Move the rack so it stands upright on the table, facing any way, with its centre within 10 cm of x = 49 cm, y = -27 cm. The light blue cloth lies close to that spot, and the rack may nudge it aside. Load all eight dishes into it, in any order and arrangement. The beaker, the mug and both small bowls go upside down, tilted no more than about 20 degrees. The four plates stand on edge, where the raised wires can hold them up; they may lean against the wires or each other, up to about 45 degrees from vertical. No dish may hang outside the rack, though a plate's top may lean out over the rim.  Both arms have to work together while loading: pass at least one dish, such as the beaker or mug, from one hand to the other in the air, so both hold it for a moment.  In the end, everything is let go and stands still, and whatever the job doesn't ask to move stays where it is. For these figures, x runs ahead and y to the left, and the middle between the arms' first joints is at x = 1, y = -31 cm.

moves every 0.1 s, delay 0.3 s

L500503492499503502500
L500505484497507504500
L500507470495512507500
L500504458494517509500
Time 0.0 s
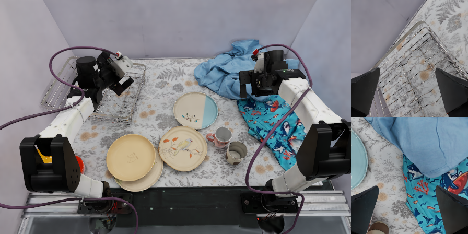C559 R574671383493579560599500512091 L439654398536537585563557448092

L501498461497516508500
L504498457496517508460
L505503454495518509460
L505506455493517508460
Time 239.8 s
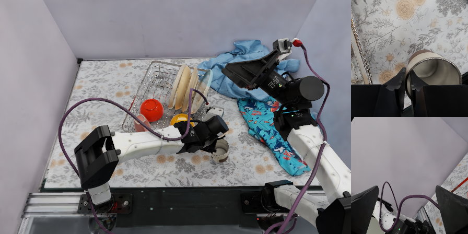C559 R531602353422468554508580560091 L530685332542577548588477459006

R488545504493500507500 L504435509501501463495
R488544503494500507500 L504434509502501463495
R489541502495500507500 L503434508502502464495
R494528501497500506500 L498430509502501462495
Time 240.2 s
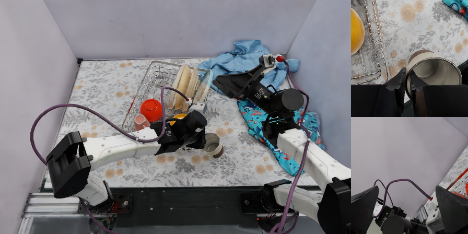C559 R526618355423469556505584554091 L521677333555568548584458464006

R499513498499500505500 L495427510503501460495
R502500495501500505500 L501432509504502464495
R502499494501500504500 L500430510504503463495
R501504495498500503500 L499428511505504462495
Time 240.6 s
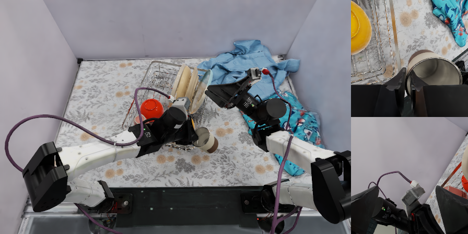C559 R523629357424470557503587549091 L515672335563560550577444469006

R500506496497499502500 L492427515504503460495
R500507496497499501500 L488423518505503458495
R500503498 L500428511508505465495
R500501498 L502429512509506465495
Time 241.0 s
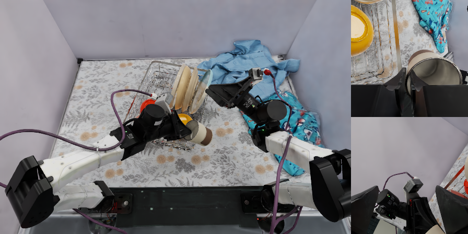C559 R524627356425466557501586552091 L508665338571547552565428476006

L501431514509506464495
L497431520509506463495
L495434524510504465495
L500437518511506468495
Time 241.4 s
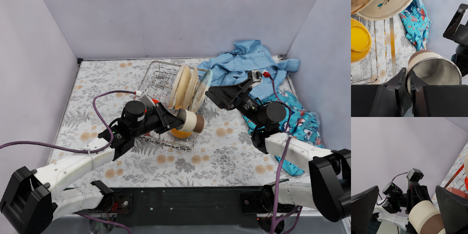C559 R524628356425467558500587550091 L502658344577531556548414482006

L505442507513508475495
L504444504513507478495
L503446504514507480495
L502450506513506481495
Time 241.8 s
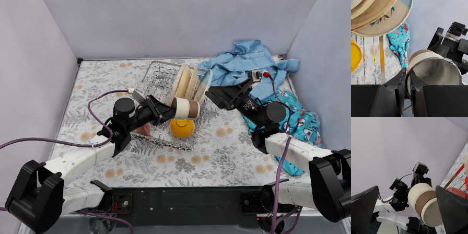C559 R524628355425467557500587550091 L499654352579516560529405487006

L501456506512505483495
L501457504512505484495
L500456503513505485495
L500456503513505485495
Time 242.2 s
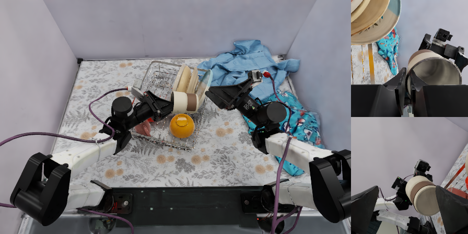C559 R524628355425466557499587550091 L499650355580506560518403486006

L500458502513505486495
L501459499513505488495
L501460496513506490495
L501461495513506491495
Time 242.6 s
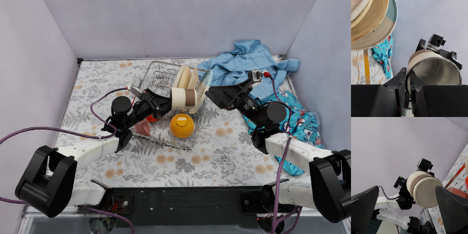C559 R524628355425466557499587550091 L498648359579500561510401487006

L501463495513505492495
L501464495513505493495
L501465495513505493495
L501467495513505494495
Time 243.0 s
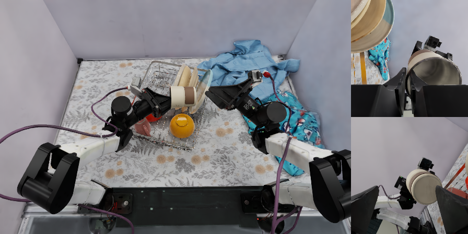C559 R524628355425466557499587550091 L498647359579498561508401487006

L501470496512504494495
L501474498510502495495
L501479499508501496495
L500487501505500498495
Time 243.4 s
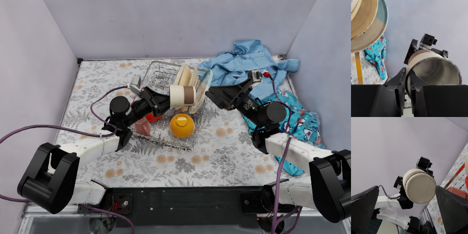C559 R524628355425467558500587550091 L498644358581493558504402482006

L500495501
hold
L499503502
L500504501
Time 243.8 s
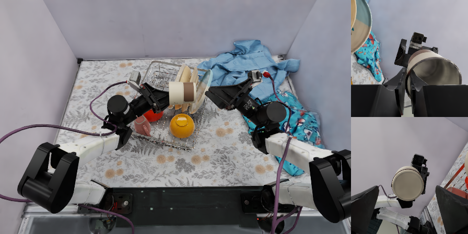C559 R524628355425467558500587550091 L499637357582485556500403474006

L500504501
L500504501
L500504501
L500504501
L500504501
L500503501
L500503501
L500502501
hold
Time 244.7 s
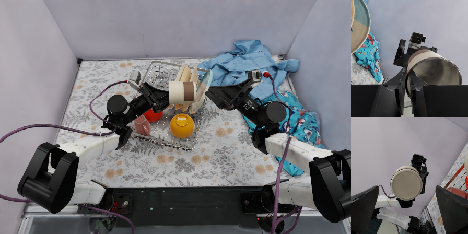C559 R524628355425467558500587550091 L499638357582485556500403475006

hold
hold
hold
R488502499499499501500
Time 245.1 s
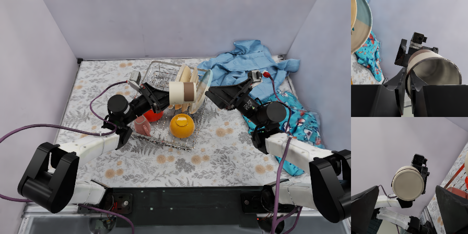C559 R524628355425467558500587550091 L499638358582486556501403476006

R479503498498499502500
R478503499498499502500
R481502504
R486498508500504501500
R486496509501504501500
R486493507502504501500
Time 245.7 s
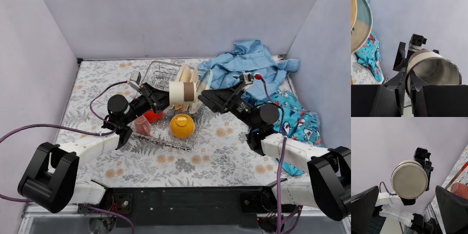C559 R517630352423468555496588547091 L499638358582486556501403476006

R490492509503504501500
R493491509503504501500
R493491509503504501500
R491490508503503501500
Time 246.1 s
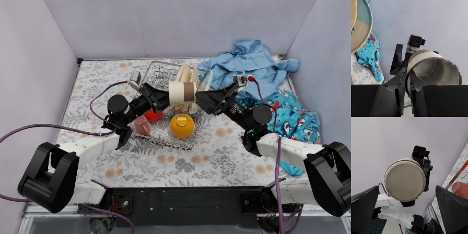C559 R513631352423469556497589545091 L499638358582486556501403476006

R490490507503502501500
R491491507503502501500
R495492507503503501500
R497492507503503501500
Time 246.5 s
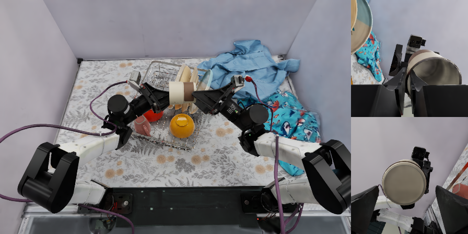C559 R510631353424469557497589545091 L499638358582486556501403476006

R499491506503503501500
R499491506503502501500
R499491505503502501460
R499491505503501501460
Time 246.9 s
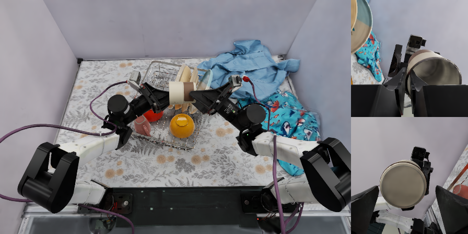C559 R509631353424469557497589545091 L499638358582486556501403476006

R499492505503501500470
R499495504502501500484 L501499498
R500496503502501500484 L501500497
R501497502501501500484 L502500497
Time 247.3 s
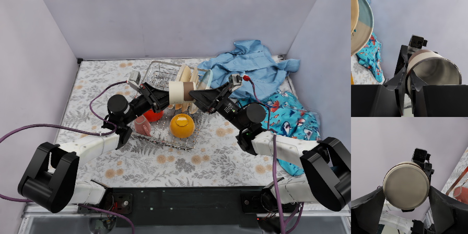C559 R509630354425468557497589546067 L498638358581486557501403476006

R501497501 L501501497
R501498501 L501501497
R501498501 L501501498
R501498500 L501501498
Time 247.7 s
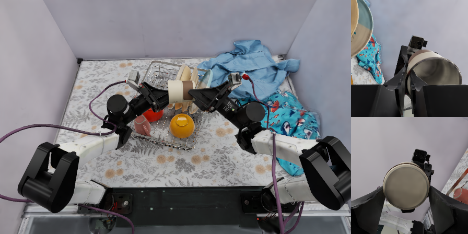C559 R508630354425467557497588547067 L498638359580486558501403475006

R501498500 L501501498
L501501498
R501498500 L501501498
L501502498
L501501498
L501501498
L501501498
L501501498
L501501498
L501501498
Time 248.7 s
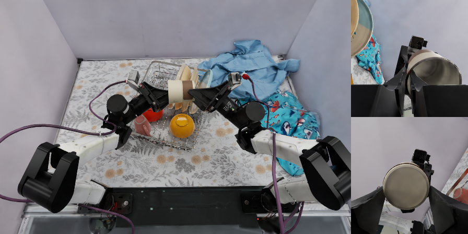C559 R508630354424468557497588547067 L498638359580486558501403475006

L501501498
L501502498499501500521
R501498500 L501502498499501500521
R501498500 L500502498499500500519
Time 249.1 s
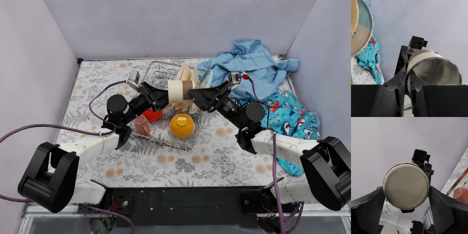C559 R508630354424468557498588547067 L498638359580486558501403475006

R499499497 L499500502
R499499496499497501490 L486499503500497499500
R499499496499497501490 L475499503
R499499497 L461500503500497500500
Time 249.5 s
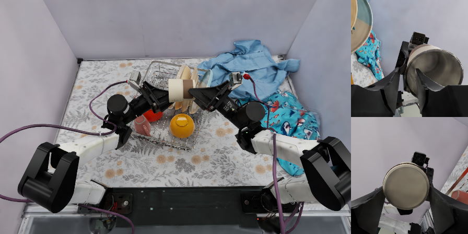C559 R509630355426467559500588548067 L498639357582487555501403476026

R498499496499497501490 L451503503499496500500
R498499496 L462505501498498500500
R497501497500497498490 L464508497497497500500
R496502498501498496490 L464509496497495501500
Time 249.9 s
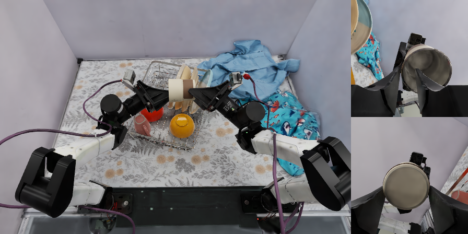C559 R509629355426467559499588548067 L492637358581485556500403474026

R494504499502498493490 L457509496497493501500
R491508500502498489490 L452504497497489500500
R489513502503498484490 L453503495496487500500
R488516502503498482490 L455505493495487500500
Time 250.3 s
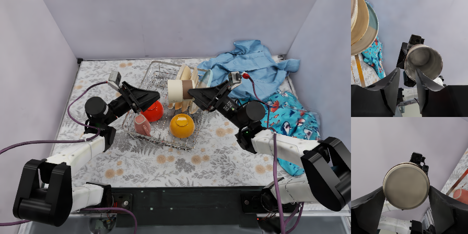C559 R508629354424468556498588548067 L480636357580486559502403474026

R487520502504498479490 L458498490495487499500
R486523502504498478490 L461493488494487499500
R486524502504498477490 L465490487493488498500
R485525500503498477490 L467488485493489498500
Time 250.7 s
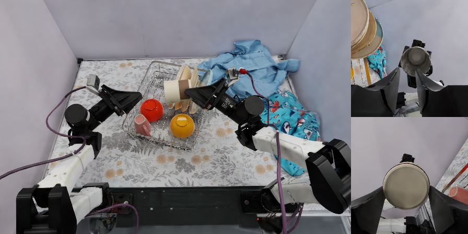C559 R505629354420473554506586551067 L466633354572484568506404472026

R486525499503497477490 L468485486493490497500
R487525499503497477490 L469481487493491497500
R485527500504497474490 L479486493494494497500
R484530500505496471490 L488494498494497497500
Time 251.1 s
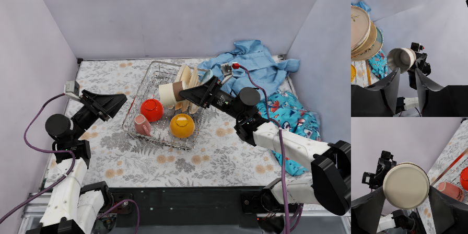C559 R501632355415488551521581555067 L454626347562484577510405472026

R482533500505496469490 L495503504494499496500
R482538502505496467490 L494506508494499496500
R483546503503496465490 L494504508496498497500
R484549504503497464490 L493503508497497498500
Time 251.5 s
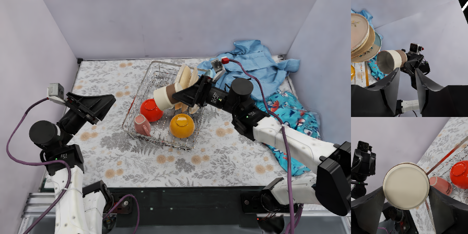C559 R496632354412501547533572561067 L450621343559484579511404473026

R486549504503498464490 L495502507498498498500
R488548504504498464490 L496500505
R489546503504498464490 L497499503
R491546503504497464490 L497498502
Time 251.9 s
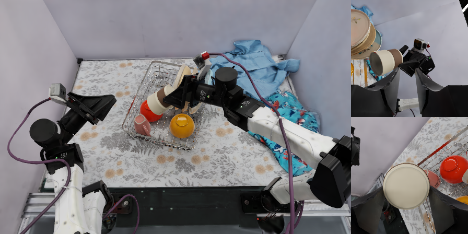C559 R489637354412522543547557567067 L450622344559486579509403476026

R492545503504497464490 L498497501
R493545502504497464490 L498497501
R499539501503498472490 L498497500
R501537500503498473490 L499498500
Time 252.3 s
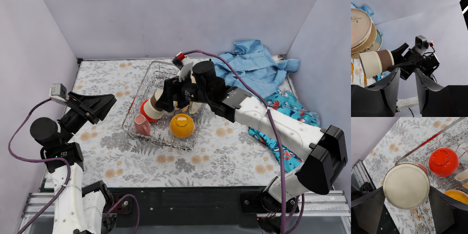C559 R483643355420543542558539572067 L449623345559486580508403478026

R503535501503498475490
R499530503503498476490
R500527501502498481490
R503528499501498482490
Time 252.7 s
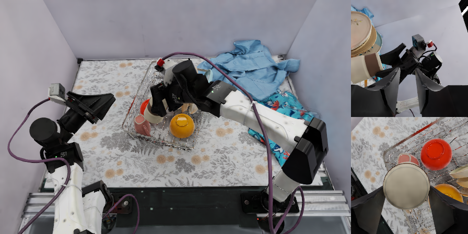C559 R480648354428556541562525574067 L449622345558485580508403477026

R504526500501499482490
R501524501502498482490
R498524501502498482490
R500527499501498482490
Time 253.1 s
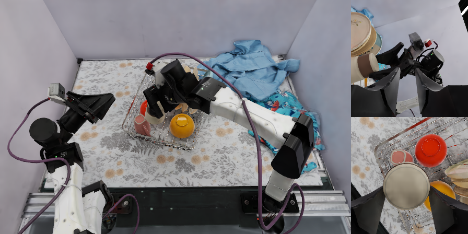C559 R479651355436565542564513576067 L449622345557485580508403476026

R504525500500499485490
R507522500500499488490
R508519500500499490490
R506516501500499492490
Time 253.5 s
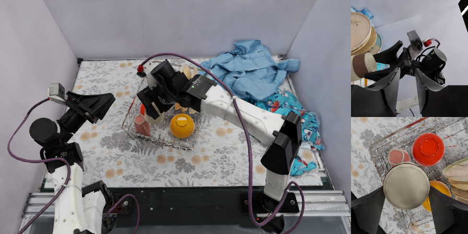C559 R476653355442569543563505577067 L449622345557485580508403476026

R505515501500499493490
R504515501500499493490
R503514500499499494490
R502512500499500495490
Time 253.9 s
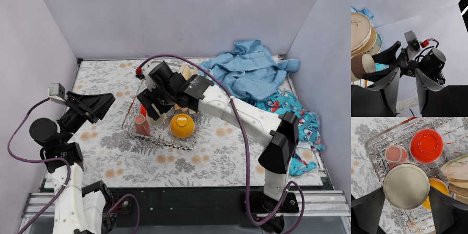C559 R477654355444571543563503577067 L449622345557485580508403476026

R501506499
hold
R500496499
R499496500
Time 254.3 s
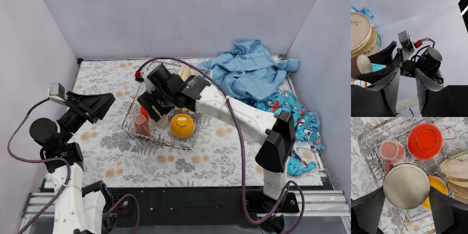C559 R478658355448574542563500578067 L449622345557485580508403476026

R500497500
R500498500
hold
hold
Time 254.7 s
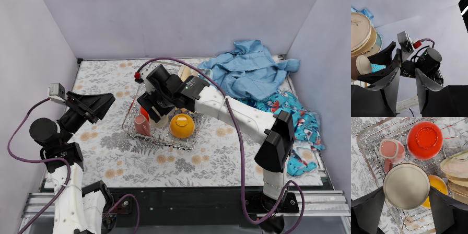C559 R478658355448575542563500578067 L449622345557485580508403476026

R501503499501500501490
R501507499502499502490
R502511498502499502490
R502512497503499503490
R501506498505498505490
R499501498506498506490
R498500499507498507490
R497502500507498507490
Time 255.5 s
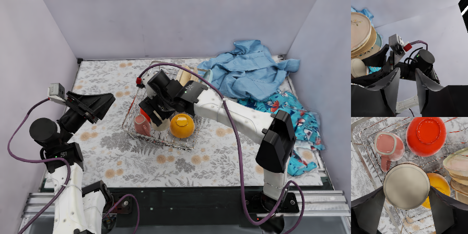C559 R479665354450576541563499578067 L449622345557485580508403476026

R497509500506498506490
R497512501506499505490
R495515501505499505490
R494514501505499505490
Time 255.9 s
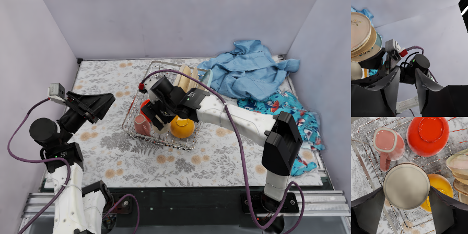C559 R480670353447574542561499579067 L449622345557485580508403476026

R493510502504499505490
R494508502504500505490
R494508502503500504490
R496511501502500503490
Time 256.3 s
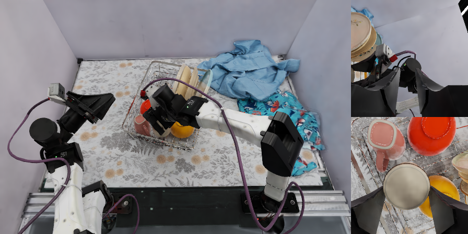C559 R479676352447573543561498579067 L449622345557485580508403476026

R497512501
R498513501
R498516500
R498517500
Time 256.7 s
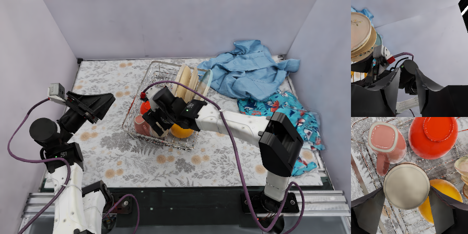C559 R478677353445571544561498579067 L449622345557485580508403476026

R499517500
R499516500
R500515499
R500514499
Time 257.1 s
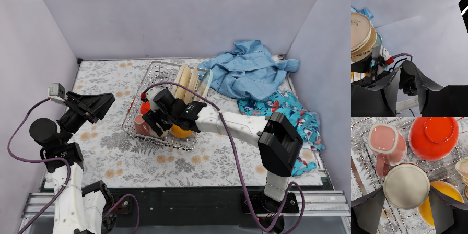C559 R478678353444569545561498580067 L449622345557485581508403476026

R501514499
R501514499
R501512499
R500507500
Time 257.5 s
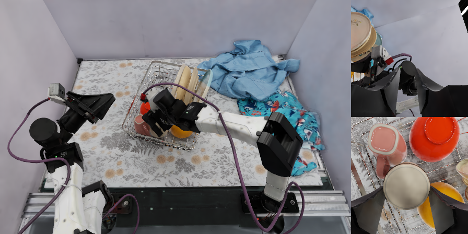C559 R477679353443569545561498580067 L449622345557485581508403476026

hold
R499498500
hold
hold
